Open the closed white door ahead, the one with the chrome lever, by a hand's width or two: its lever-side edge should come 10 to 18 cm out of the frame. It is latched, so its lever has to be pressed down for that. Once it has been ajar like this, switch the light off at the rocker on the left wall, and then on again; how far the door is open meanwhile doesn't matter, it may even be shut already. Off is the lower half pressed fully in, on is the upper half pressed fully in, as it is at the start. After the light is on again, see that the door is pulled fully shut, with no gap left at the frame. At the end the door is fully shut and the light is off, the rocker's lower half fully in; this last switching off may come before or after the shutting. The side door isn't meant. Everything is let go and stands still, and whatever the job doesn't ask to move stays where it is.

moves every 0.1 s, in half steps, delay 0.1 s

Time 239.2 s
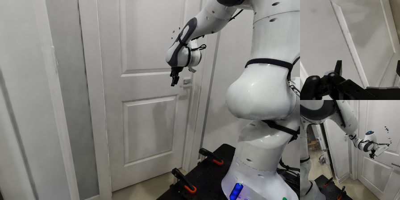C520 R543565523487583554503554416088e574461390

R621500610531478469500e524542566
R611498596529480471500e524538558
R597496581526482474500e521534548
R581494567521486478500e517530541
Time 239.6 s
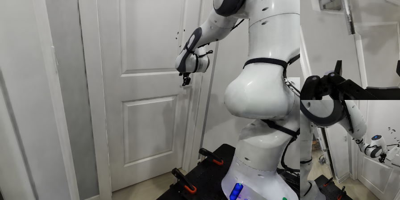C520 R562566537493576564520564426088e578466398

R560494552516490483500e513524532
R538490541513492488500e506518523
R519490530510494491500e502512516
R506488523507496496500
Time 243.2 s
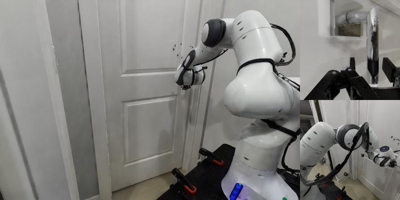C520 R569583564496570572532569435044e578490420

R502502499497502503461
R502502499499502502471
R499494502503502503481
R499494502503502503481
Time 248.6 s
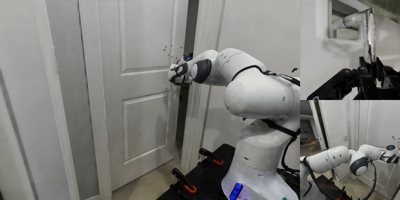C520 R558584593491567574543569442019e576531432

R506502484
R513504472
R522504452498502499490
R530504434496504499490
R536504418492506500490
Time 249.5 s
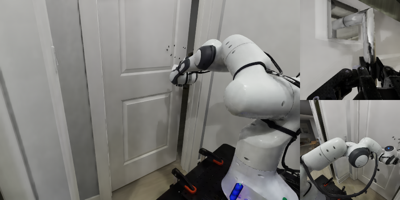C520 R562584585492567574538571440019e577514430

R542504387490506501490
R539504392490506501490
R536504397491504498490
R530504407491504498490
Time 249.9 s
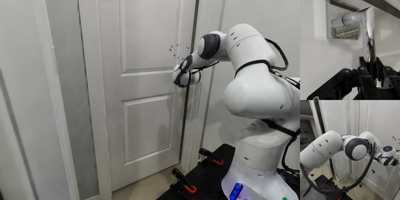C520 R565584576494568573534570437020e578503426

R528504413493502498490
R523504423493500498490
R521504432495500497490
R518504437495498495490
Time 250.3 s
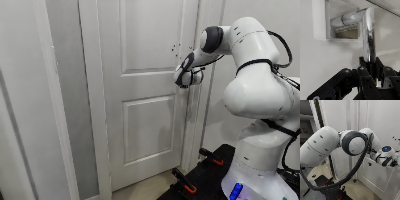C520 R568584570495570572531569435020e579496424

R517504441496498495490
R516504444
R514502446497498497490
R514502446
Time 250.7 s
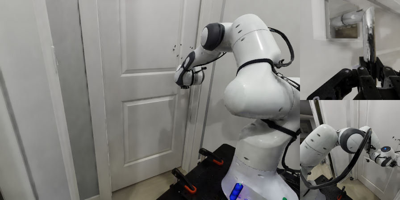C520 R569585567495570571530569434020e579494422

R515502448
R515502448
R515504448499498496490
R514504446
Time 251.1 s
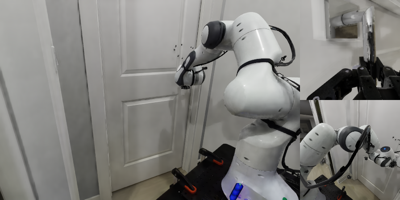C520 R569585565495570571529569434020e579492421

R514504446
R514504446497498497490
R514504446
R514504446
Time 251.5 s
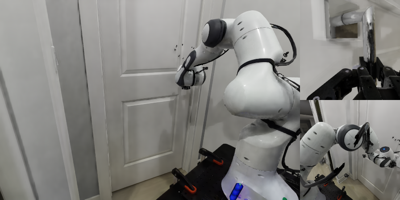C520 R570585563496570571528569433020e579490421

R516504444497498497490
R516504444
R516504444
R516504444
R516504444
R516504444
R516504444
R516504444
R516504444
R516504444497498497533
R516504444497498497533
R516504444496498495533
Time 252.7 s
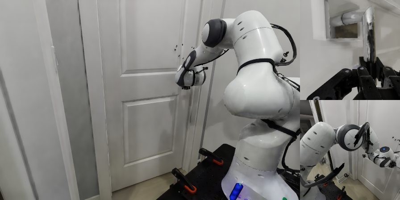C520 R570585562496570571527569433024e579490420

R509498450498496494523
R502502456498496494514
R496516462495496495500
R495530468495496495500
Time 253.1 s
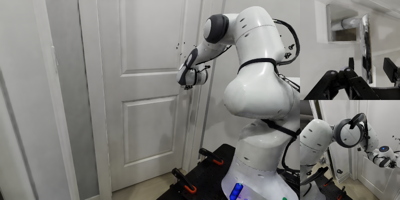C520 R572581559497569572527570434053e579486418

R494532479495496495500
R495526491
R498514501
R499508504
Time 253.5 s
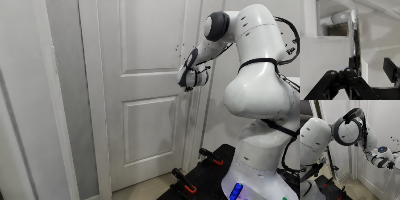C520 R572584555497571571529568433053e579485417

R499508504
R499508504
R498488484
R496468464
R483438430
R472410398497500503500
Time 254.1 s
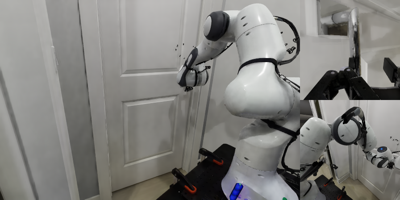C520 R571583554497571571530568433053e578483415

R452392378496500507500
R439384367495502512500
R455414396494504510500
R447422396491506513500
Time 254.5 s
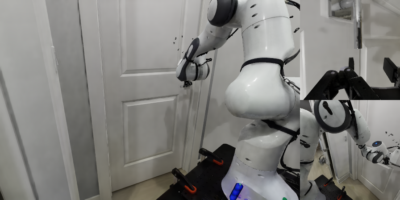C520 R564570542494571570531568434053e576471404

R438424397488506516500
R421418395485506521500
R408408390482506524500
R400402391481504528500
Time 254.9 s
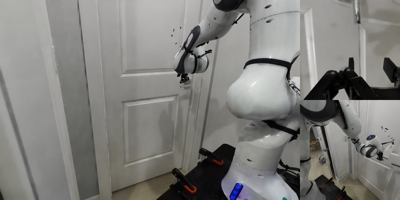C520 R554560529490573567527567431053e575462391

R396400392479504529500
R393402397479502531500
R394404402479502531500
R394406407477502531500
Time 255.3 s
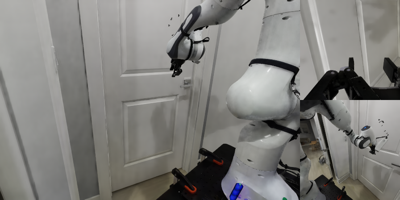C520 R537547515480577560517563424053e575455376

R391406412475500532500
R390408418476502534500
R389406427477502535500
R391410436478502533500
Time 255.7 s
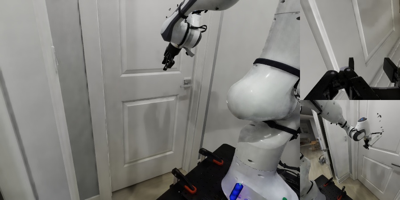C520 R522535502468580551509556418053e576452365

R395414444478502533500
R401420450479502531460
R407424455481502530460
R408428459481500528460
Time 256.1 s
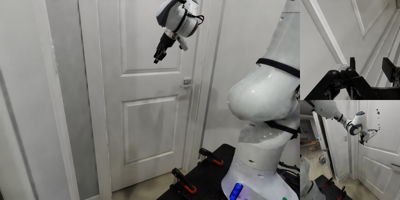C520 R507525494457579544501549413044e576451359

R408432459481500528461
R428446470485500521472
R426450471485500523482
R421452468484500523492
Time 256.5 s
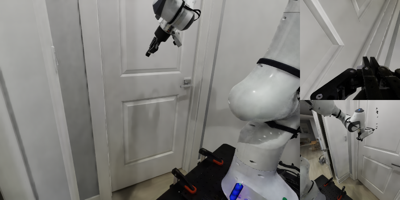C520 R496518488448577538497542409004e576451357

R423454469484500523500
R414454467482500524500
R408458465482500526500
R411462469482500526500
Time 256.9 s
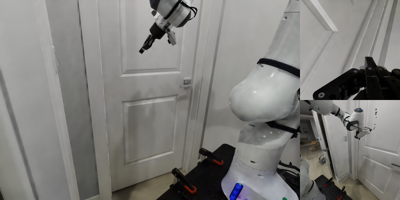C520 R487514483440574532493535407000e576451357

R405470470482500526500
R401474471480500526500
R406478474482500524500
R400482476484500523500
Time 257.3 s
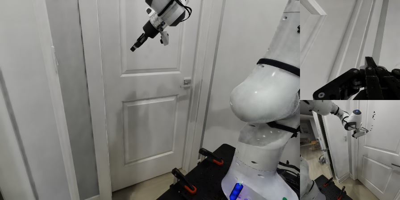C520 R475512477432569527489527404000e575451358

R398486476484500523500
R404486481485500523500
R400490484485502523500
R399494486487502522500
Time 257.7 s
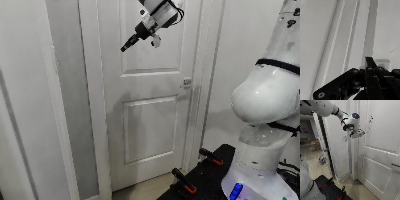C520 R463513471426564520489517402000e572452360

R404494489489502522500
R400498490491502521500
R398502491493502521500
R405500493495502518500
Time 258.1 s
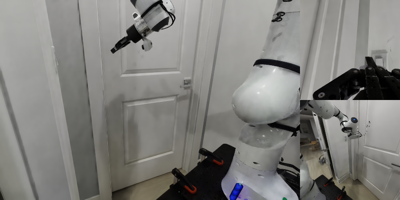C520 R451515466420558516487509401000e569453364

R401504494496502516500
R399506494496500516500
R404504497496500516500
R400506498498500515500
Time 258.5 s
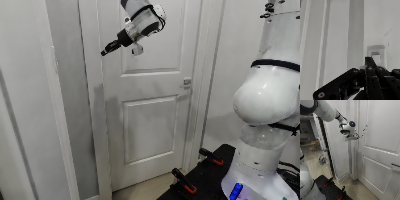C520 R439518462417555513486504401000e564455368

R398508499498502515500
R402506500500502515500
R398508499499502513500
R395508502499502511500
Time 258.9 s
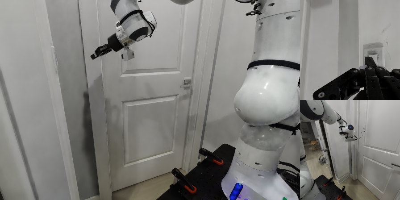C520 R427522459415551512487501401000e559457373

R402504504501502510500
R398506505501504510500
R396506508500504508500
R399504509500504508500
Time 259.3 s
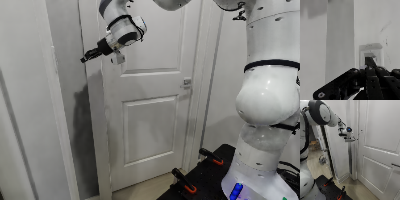C520 R415527456414550511487500401000e552462378

R408500511500504508500
R419496516500504506500
R432492517500504506500
R445488519500504506500
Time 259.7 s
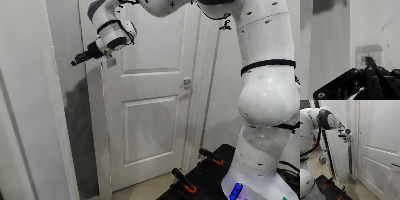C520 R404530454414549511488500401000e546467382

R453486519500506506500
R458484520499506504500
R461482517499506504500
R461482517499506504500
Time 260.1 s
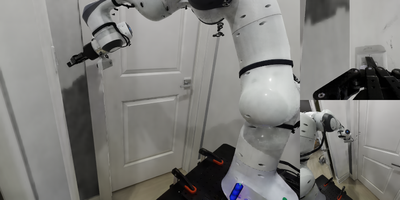C520 R399532454413549511488501401000e542470384

R467482517499504504500
R469484517499504504500
R470484519499506504500
R474484519499506504500
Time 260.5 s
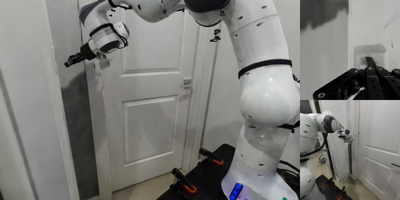C520 R397532454413549511488501401000e540471385

R478482518499506504500
R482482517499504504500
R484480519499504504500
R486480518499504504500
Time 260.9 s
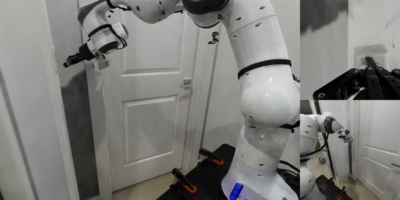C520 R395532454413549511488501401000e539472385

R486480516499504504500
R487484514
R491490511
R495496505
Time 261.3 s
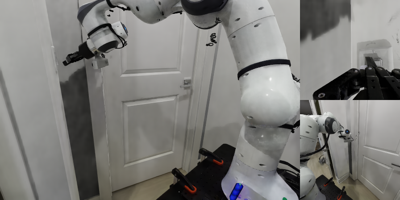C520 R394530456413548512487500401000e539473386

hold
hold
hold
hold
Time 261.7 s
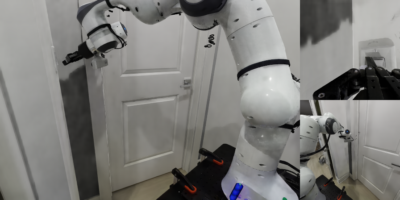C520 R393530457413547512486500401000e538474386

hold
R490502492
R480506489
R473506487
R472506487
R473504491
R475504492
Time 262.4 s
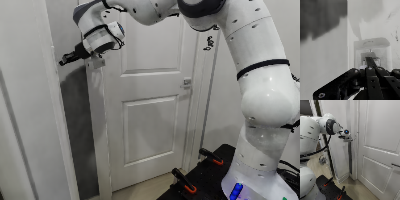C520 R390530454413547512486500401000e536475386

R476502494
R477502492
R474500488
R473500485
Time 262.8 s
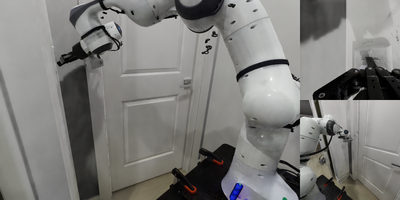C520 R388531454413548513485500401000e535476385

R470500481
R465500477
R461498471
R461498471
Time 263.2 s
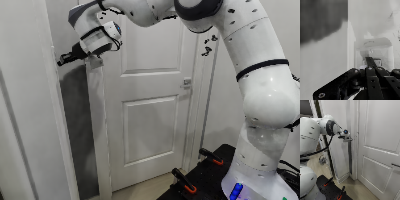C520 R388531454414548515484501401000e534476385

R460498469497496503500
R460498469497494503500
R462498469497494505500
R462498469497494505500
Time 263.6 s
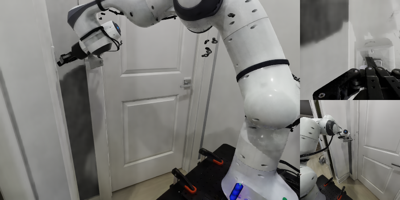C520 R388531455414549516483501402000e534476385

R462498469497494505500
R462498469497492505500
R462498467497492505500
R462498467497492505500
R489498482497492505500
R515498496497492505500
R515498496497492505500
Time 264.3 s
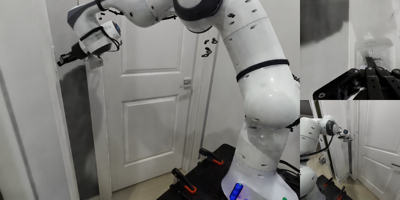C520 R388531455414548516483501402000e534476385

R527492501499492502500
R538490504498492501500
R537474500498492501500
R535456492498492501500
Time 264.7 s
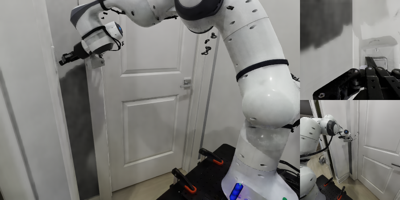C520 R390530457413547516482501402000e535476386

R527448484498492501500
R521448478498492499500
R512468474497492497500
R505488474496494495500
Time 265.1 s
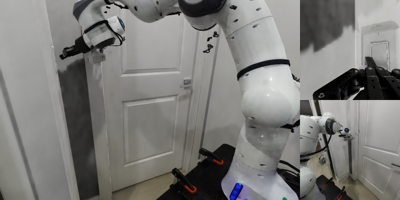C520 R390522458412545515483501401000e537474385

R499502473496494495500
R493506473496494495500
R491506475497496497500
R488506478
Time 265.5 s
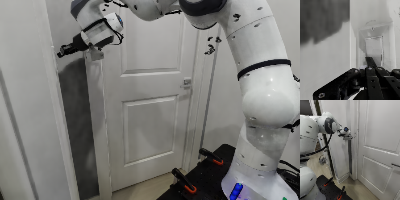C520 R389521455412546514484501401000e537473384

R485504483
R482504480
R478504479
R477504477
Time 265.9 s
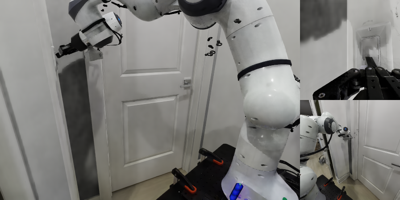C520 R388521454413547515484501401000e536473383

R472504474
R467502472
R462502467498494501500
R462502467498494501500
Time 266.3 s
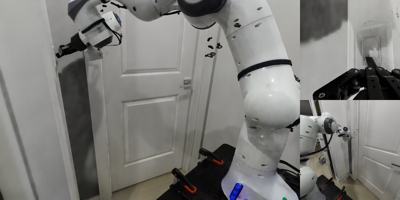C520 R388521454413547516483501402000e536473383

R464502466498492501500
R463502464497492503500
R463502464497492503500
R463502464497492503500
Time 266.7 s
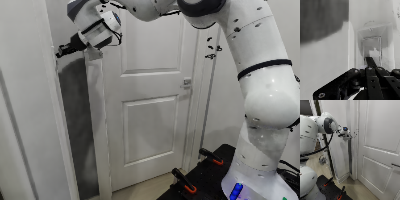C520 R388521454414548516482502402000e536473383

R463502464497492503500
R463502464497492503500
R463502464497492503500
R463502464497492503500
R490502480497492503500
R517502493497492503500
R517502493497492503500
R529508498497492503500
R540516503498492501500
R540536502498492499500
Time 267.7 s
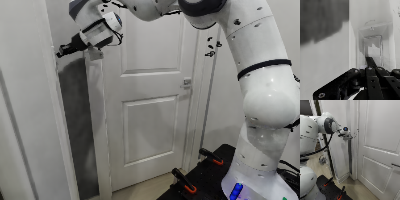C520 R389521455413546516483500402000e537473384

R536550496499492498500
R525554487499492498500
R514554482499492498500
R501538481
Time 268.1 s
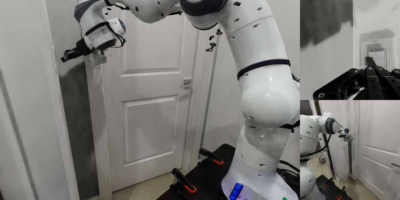C520 R392527457413547514484500401000e538473386

R493522483
R489510484
R484502486
R479500485
